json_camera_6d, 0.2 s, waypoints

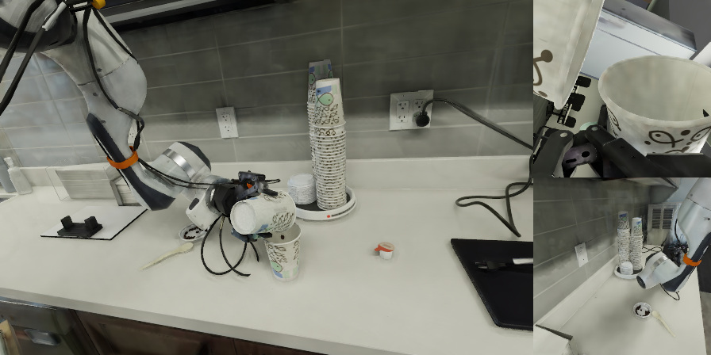R 9 72 525, 67 17 -73, 13 -99 -11, 79. Camera 463, -12 -91 -40
{"arm": {"position": [0.009, 0.072, 0.525], "rotation": [0.733, 0.023, 0.680, 0.132, -0.985, -0.109], "gripper": 0.079}}

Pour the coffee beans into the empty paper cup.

{"arm": {"position": [0.012, 0.060, 0.534], "rotation": [0.717, 0.147, 0.681, 0.169, -0.985, 0.034], "gripper": 0.080}}
